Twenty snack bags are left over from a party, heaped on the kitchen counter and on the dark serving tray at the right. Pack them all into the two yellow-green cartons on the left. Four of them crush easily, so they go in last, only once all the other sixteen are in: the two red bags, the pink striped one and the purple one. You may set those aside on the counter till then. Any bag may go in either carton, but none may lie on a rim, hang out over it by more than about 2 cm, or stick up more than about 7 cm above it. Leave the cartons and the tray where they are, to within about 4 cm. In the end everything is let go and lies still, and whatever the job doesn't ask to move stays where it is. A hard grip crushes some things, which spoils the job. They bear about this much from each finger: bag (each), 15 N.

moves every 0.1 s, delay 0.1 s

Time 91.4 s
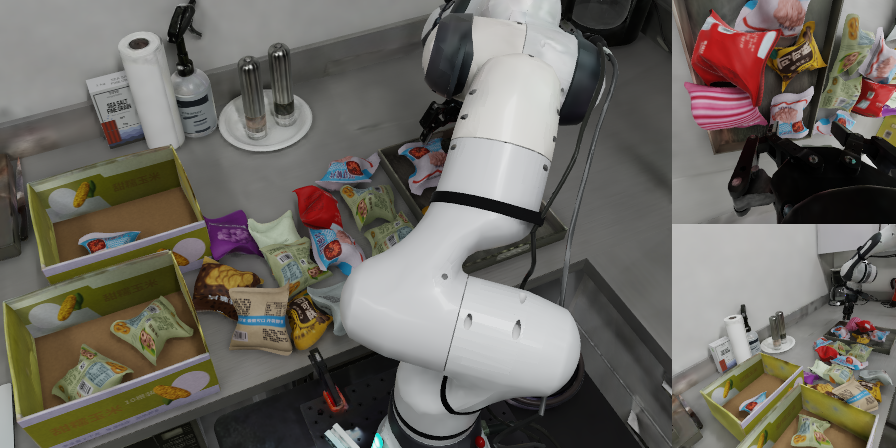C550 R556749516467594493416467457088e555627419

R504511516501497499500
R502509513
R501507511
R501507509
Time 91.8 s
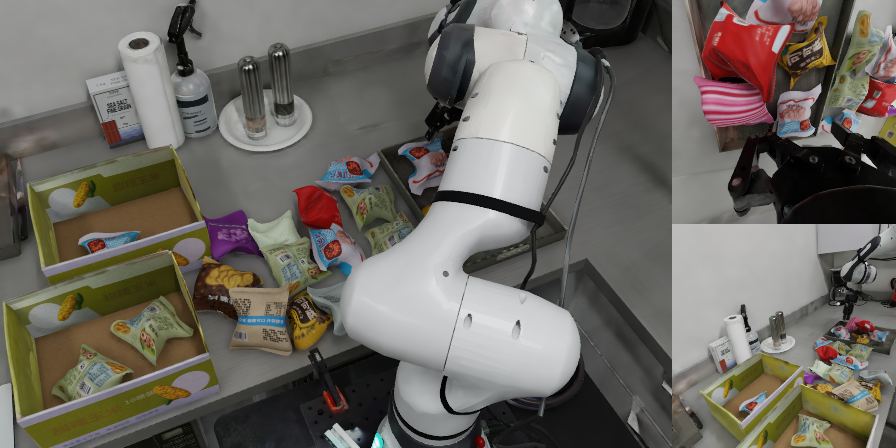C550 R558750518467594493416467456088e556631420

R501506510
R502502510
R502499508
R502497505
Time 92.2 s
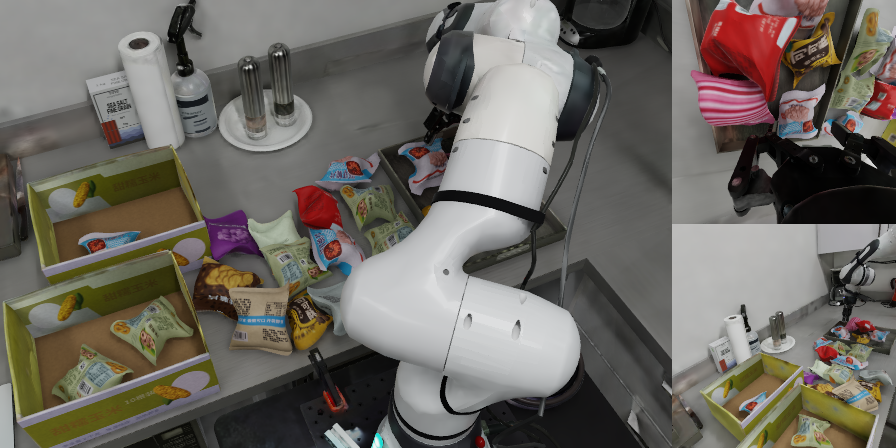C550 R558753519468594493417468454088e556634421

R501496502
R500497500
R500498499
R500499498
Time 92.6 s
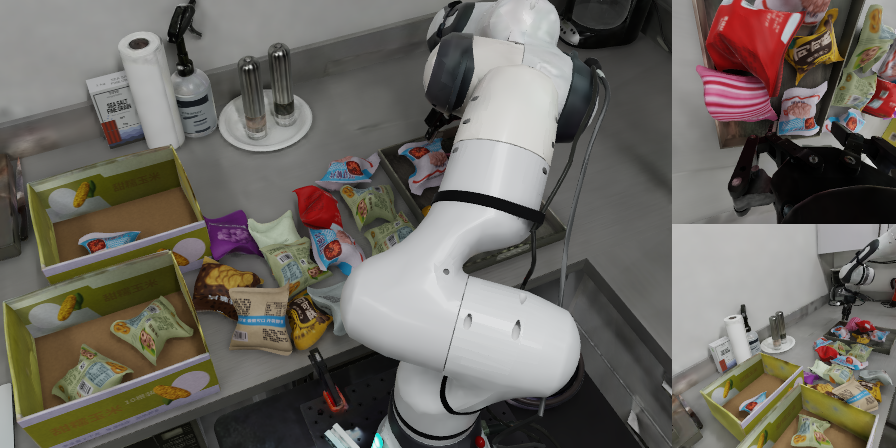C550 R559752521468594493417469454088e556635421

R500500498
R500500498
R500500498
R500500498
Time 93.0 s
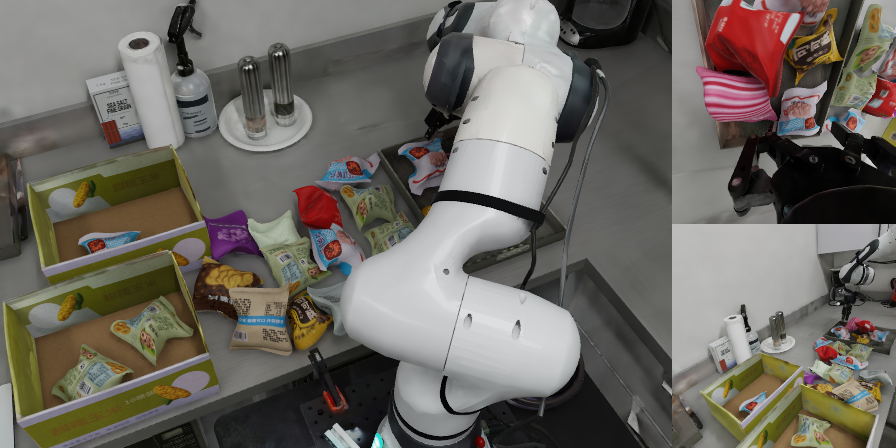C550 R559752521468595493417469454088e556635421

R499499498
R499499498
R500500498
R500500498
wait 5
R499501500
R498504500
R497507501501500499500
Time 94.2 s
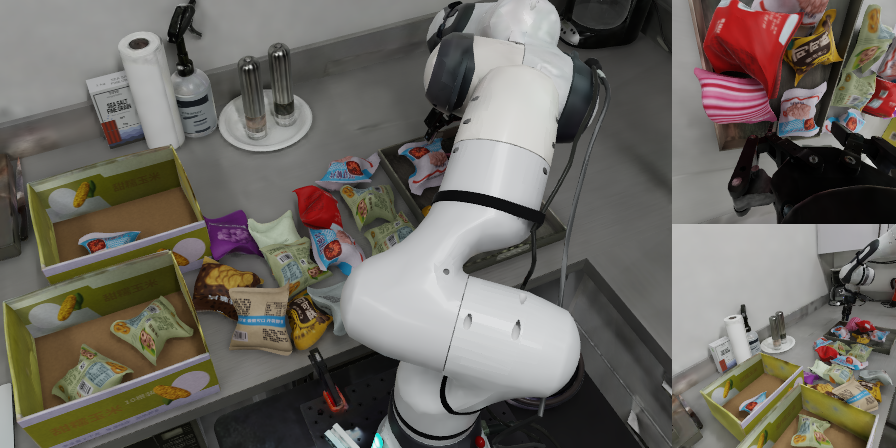C550 R558752520468594493417468455088e556635421

R497509502
R497511503
R498512505503501498500
R498513506503501498500
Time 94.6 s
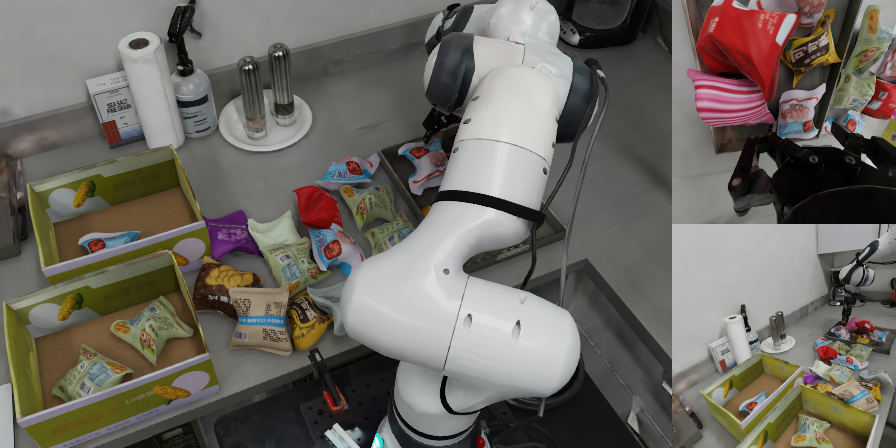C550 R557754520468594492417468455088e556635421

R497515506503501498500
R497515506503501498500
R497514507502501498500
R497515507
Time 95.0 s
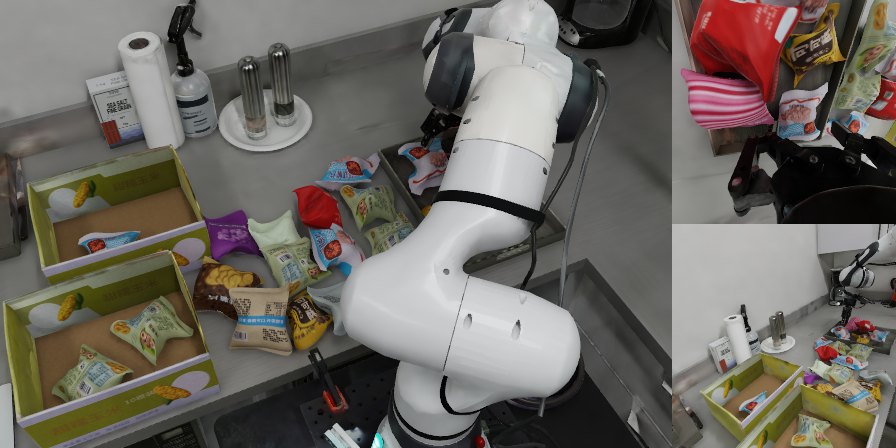C550 R557756519468595494417469455088e556635421

R497516507
R497517508
R497517508502501498500
R497518508502501498500
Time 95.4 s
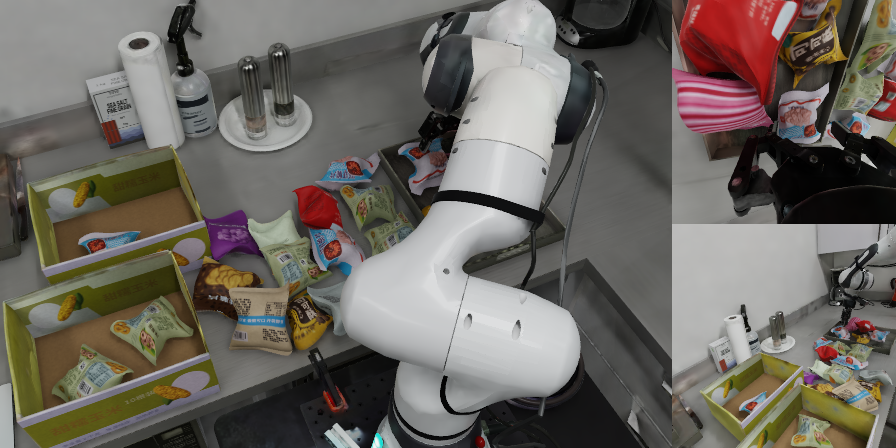C550 R556758519468595494416469455088e556636421

R498517509
R498517509
R498517509
R498518509
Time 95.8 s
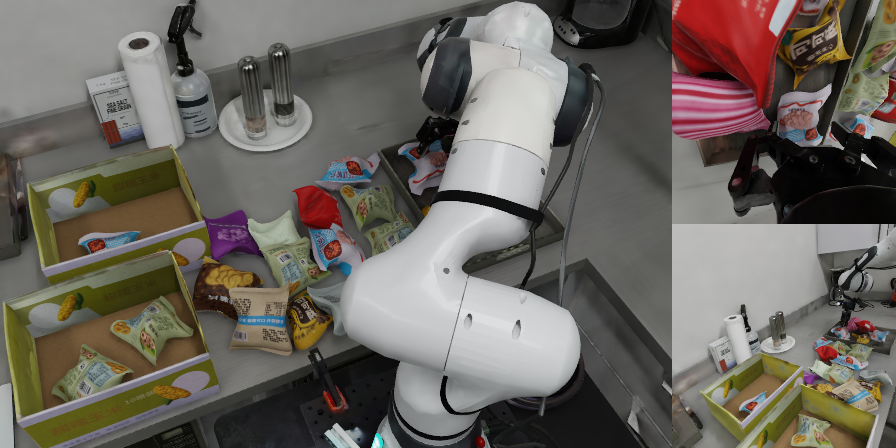C550 R555761519468595494416469455088e556638422

R498518510
R497518510
R498518511
R498518511503501499500
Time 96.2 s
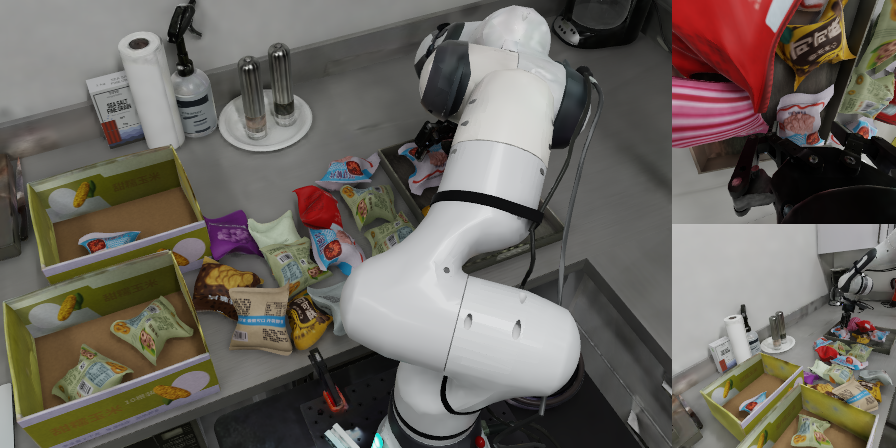C550 R554764518468595493416469455088e555639422

R498518511503501499500
R498518511
R497517511
R498515511
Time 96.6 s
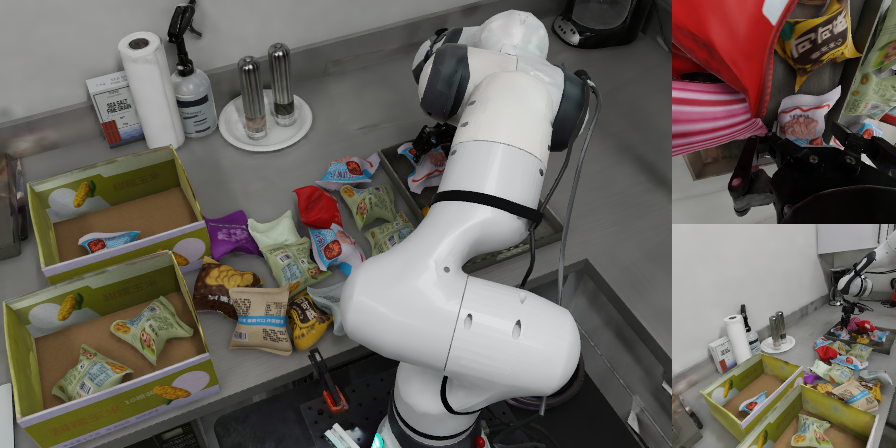C550 R553767518468595494416469455088e555641423

R499512511
R500510511
R500509511
R500508512
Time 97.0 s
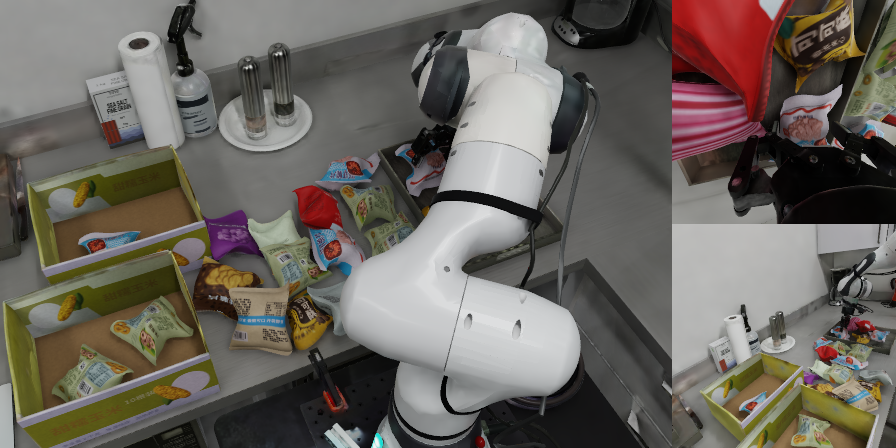C550 R553768518468595494416469455088e555642423

R500508512
R500508510
R501507507
R502504503
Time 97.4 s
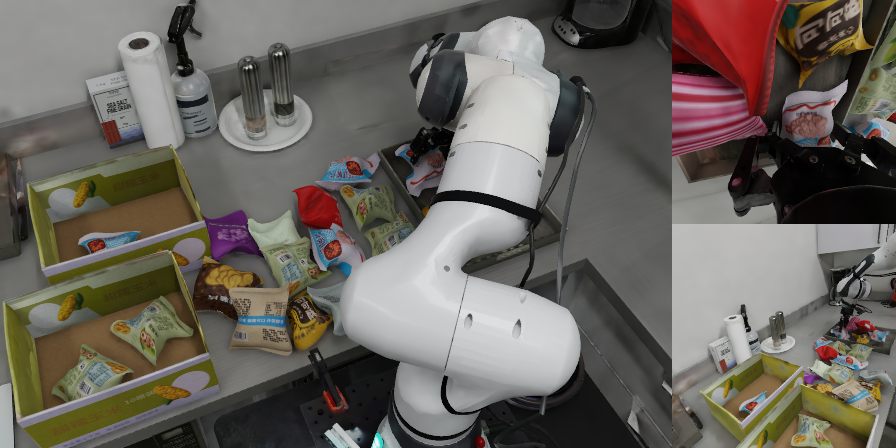C550 R552769520468595496416470455088e555644423

R503501501
R503500500
R502499499
hold
